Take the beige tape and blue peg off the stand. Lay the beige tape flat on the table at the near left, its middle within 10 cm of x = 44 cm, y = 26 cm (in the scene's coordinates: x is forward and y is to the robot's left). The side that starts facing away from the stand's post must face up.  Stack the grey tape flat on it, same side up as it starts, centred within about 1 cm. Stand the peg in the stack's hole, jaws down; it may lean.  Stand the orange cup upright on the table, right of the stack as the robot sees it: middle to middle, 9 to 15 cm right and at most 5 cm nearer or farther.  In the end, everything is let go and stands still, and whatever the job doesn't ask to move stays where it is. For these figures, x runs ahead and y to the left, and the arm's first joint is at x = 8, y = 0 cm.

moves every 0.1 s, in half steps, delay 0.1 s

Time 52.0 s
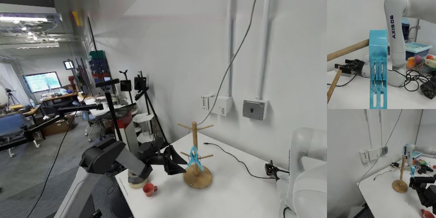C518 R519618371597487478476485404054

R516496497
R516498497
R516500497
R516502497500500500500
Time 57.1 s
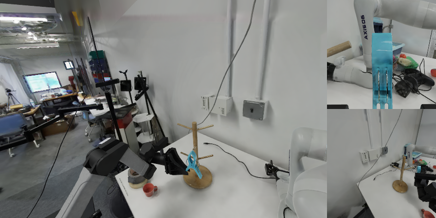C518 R519615361590487459457484411019

R500492500
R500492500
R500492500
R500492500
R500490502
R500490502
R500492500
R502492500
R502494500
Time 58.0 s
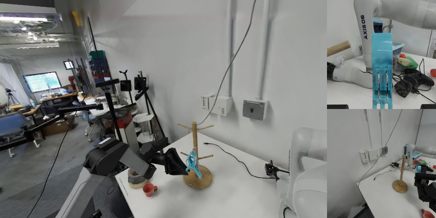C518 R518615361590487459457484411019

R500498502
hold
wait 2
R485498509500496500490
R469494518500492502490
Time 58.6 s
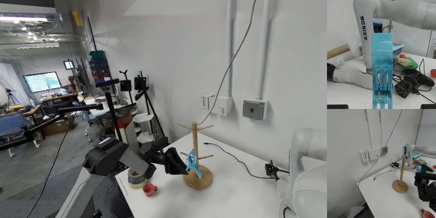C518 R518615361590487459457484411019

R448494530500486504490
R435494543500480504490
R433498545494480506490
R441506541487482509490
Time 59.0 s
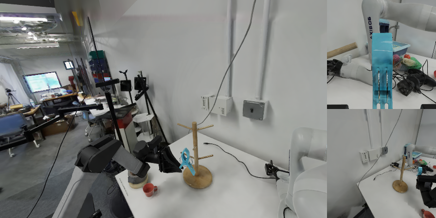C518 R511613365593489466465481408019

R454510530475486510490
R462510523465488511490
R465504519455490512490
R463504517447488514490
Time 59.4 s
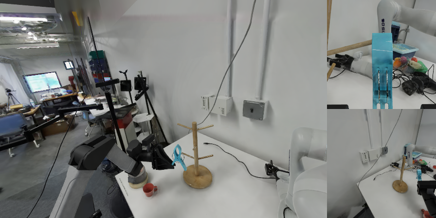C518 R503612371596489475473471408019

R463506517441488517490
R461506517439488517490
R463498517441488515490
R463494517443486512490
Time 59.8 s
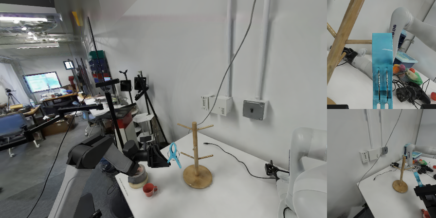C518 R497612375598491485482444419019

R463490517443486512490
R463488519445486512490
R463488521447486512490
R465490521449486510490
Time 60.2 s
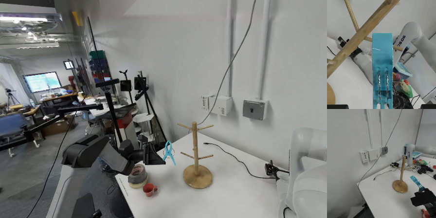C518 R492611378600494493491425435019

R465490519451486510490
R467492519449486510490
R467490519450486508490
R467490519452486508490
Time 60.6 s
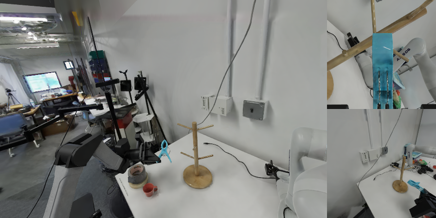C518 R487609382600499501500410456019

R465492519450484508490
R465492519450484508490
R465490521452484508490
R467490521452486508490
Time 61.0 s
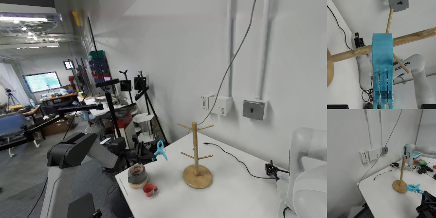C518 R482608386599506510508401485019

R467492521454486508490
R467492521454484506490
R467492521454484506490
R465492521452484506490
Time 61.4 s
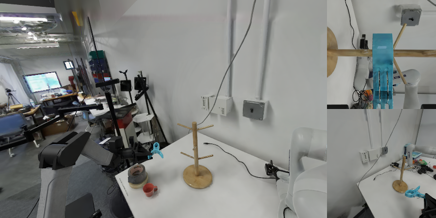C518 R477607390598513514512401508019

R465494521452484506490
R466492523454484506490
R468490523456484505490
R468488527458486505490
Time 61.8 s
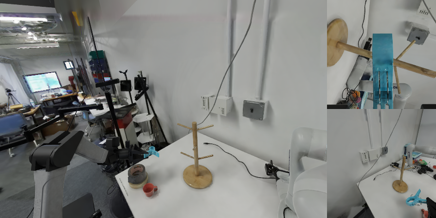C518 R471608392596522518515408537019

R470484530460486505490
R470482532462484505490
R470480532464484503490
R468482533462484503490
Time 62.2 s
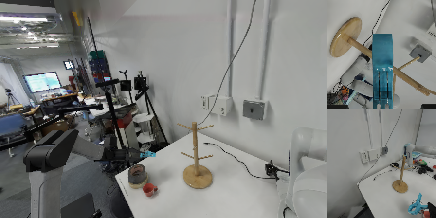C518 R466609395593532518514425564019

R468486533460486503490
R468488531462486503490
R470488530464486503490
R472492530462486503490
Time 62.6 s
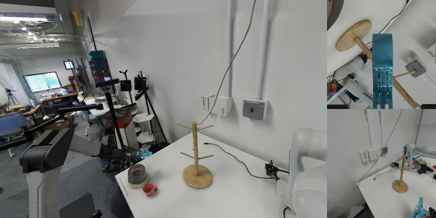C518 R460609397591539515510444582019

R472496530460486503490
R470500530458486505490
R470510530456486505490
R472518530458486503490
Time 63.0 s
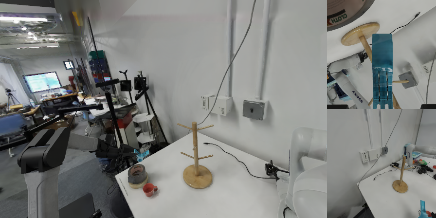C518 R456608399589544512506463593019

R480524528470490502490
R482532523468492502490
R483534519464492503490
R481532519466492501490
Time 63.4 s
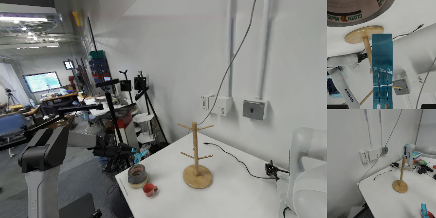C518 R453609400587548508502479598019

R481532519464492501490
R481534519462490501490
R483534519464492503490
R487530517474494502490
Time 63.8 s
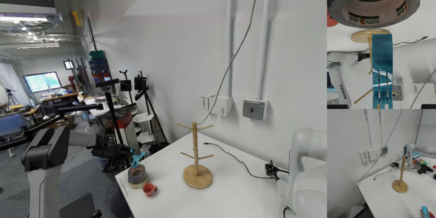C518 R451611400587550503498497600019

R491526517486496501490
R493524517490496499490
R493524515490498499490
R495524514492498499490
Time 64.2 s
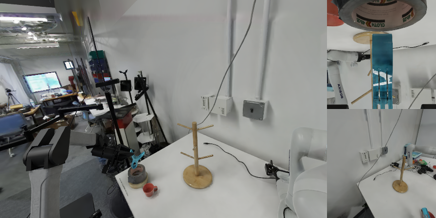C518 R450611400586551502497502600019

R495524514492498499490
R495520510494498498490
R496510506
R498500504
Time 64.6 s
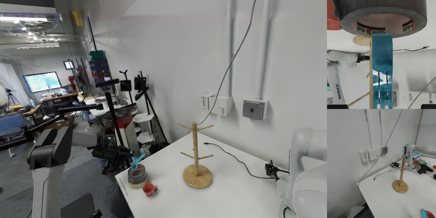C518 R449615401586551500496506600019

R500496502
R502498502
hold
hold
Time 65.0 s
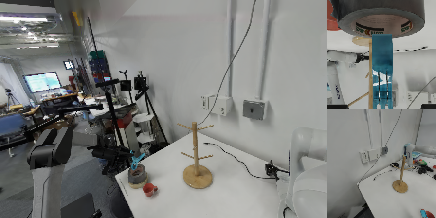C518 R449614402586551501496506600019

hold
hold
R504510498498502500490
R506522496496502500490
R508536497
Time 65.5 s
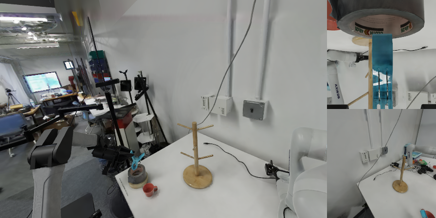C518 R449615402586550501496506600019

R510544497496502502490
R508552495494500502490
R503558492492500503490
R503560486490500503490
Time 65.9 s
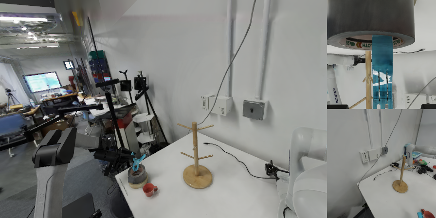C518 R449621405586550502495504600019

R501560484490500503490
R501556484492502503490
R501550484492502503490
R503540482494502502490
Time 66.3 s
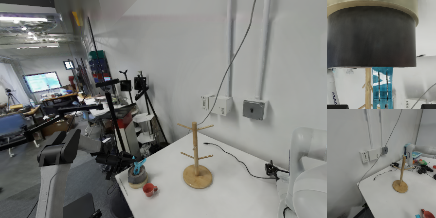C518 R449627404586550501495506600019

R503536484
R503540482496502504490
R501546482494502506490
R501538482494502506490
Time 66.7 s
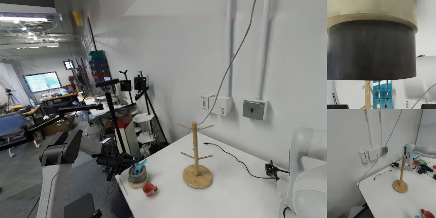C518 R449629405587549502495505600019

R503536484496502506490
R503534484
R503536484
R501532482
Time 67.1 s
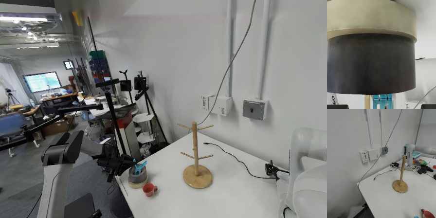C518 R449632405587550502495505600019

R501526482
R503522482
R503522482
R503522482
R503522482
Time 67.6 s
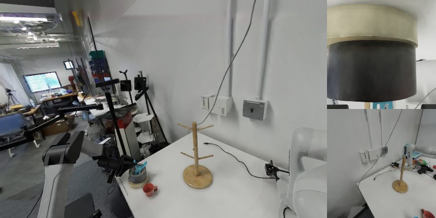C518 R449633405587550502495505600019

R501518484
R501514490
R502510494
R502508496
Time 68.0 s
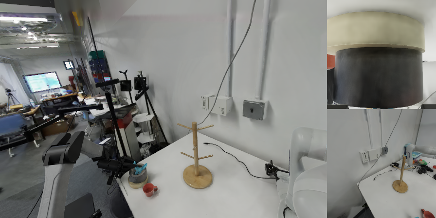C518 R449635403587550501496506600019

R502508496
R502506498
R500506498
R500504498
R500504498
R502504498
R502504498
R500504498500500502532
R500504498500500502532
R502502500500500500528
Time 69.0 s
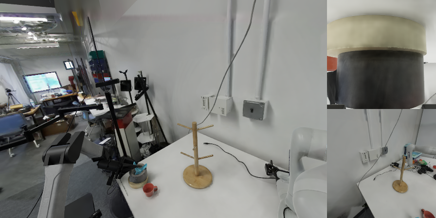C518 R449637402585552500496507600032

R502484506504500494507
R503480508503500492500
R501480508503500492500
R501482508503500492500
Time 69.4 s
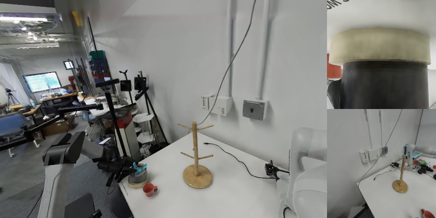C518 R449638402584554500496508600051

R501484508503500492500
R493476513506498496500
R483470517508496497500
R473458518510496499500
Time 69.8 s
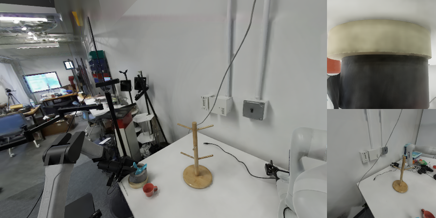C518 R450636402586552500496507600051

R463442517510496501500
R447420516512496501500
R439400517518498503500
R444394504518502503500
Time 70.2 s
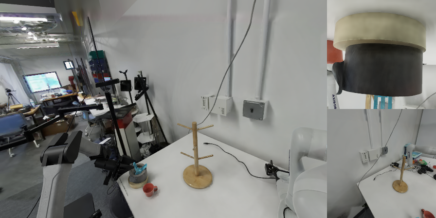C518 R445632403586551499494512599051

R451396490516506503500
R469428488516506503500
R484456495520504502500
R490470501518502503500
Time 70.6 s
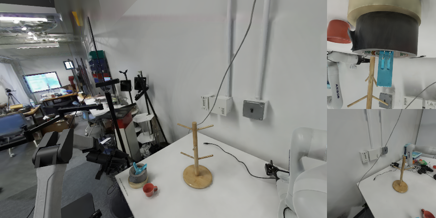C518 R439621402586550498495512599051

R492472501512502503500
R492472501512500503500
R492472501510500503500
R492476501508500503500
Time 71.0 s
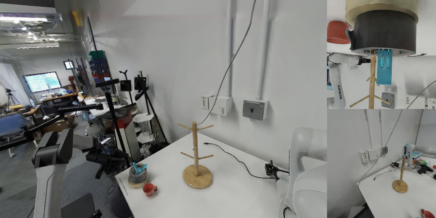C518 R438620402586550498497509600051

R494484500506500502500
R496494500
hold
hold
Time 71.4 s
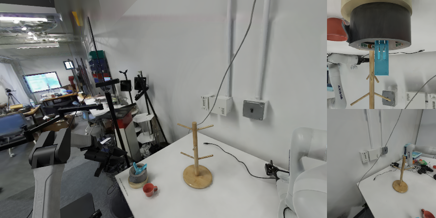C518 R438617402586551500496506600051

hold
hold
hold
hold
